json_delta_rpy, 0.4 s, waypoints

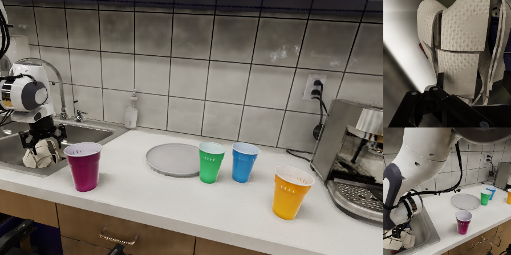R 565 417 111, 17 12 -98, 86 -50 9, 76. Camera -15 -265 476, 94 16 -29, 20 -98 9

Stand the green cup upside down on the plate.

{"arm": {"position": {"x": 0.9, "y": -0.5, "z": 3.2}, "rotation": {"roll": 0.0, "pitch": 0.0, "yaw": -0.5}, "grip": 1.00}}
